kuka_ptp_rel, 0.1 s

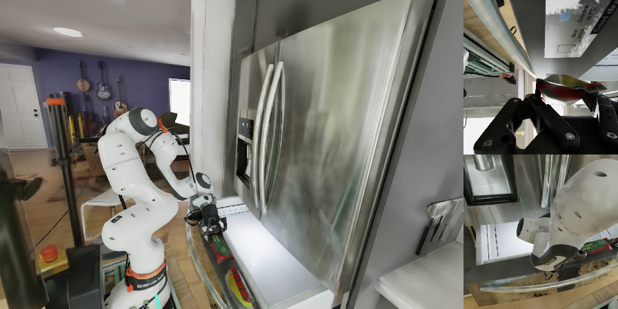R joints -60 -28 97 -152 -12 115 141, 289 15 1, -15 -81 -57, 98 -22 5, 61. Camera -84 -608 594, 54 80 -25, 83 -55 7

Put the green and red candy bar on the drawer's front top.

PTP_REL {A1 -1.13, A2 -0.26, A3 1.00, A4 0.08, A5 0.43, A6 0.41, A7 0.05}
GRIP(20.3)
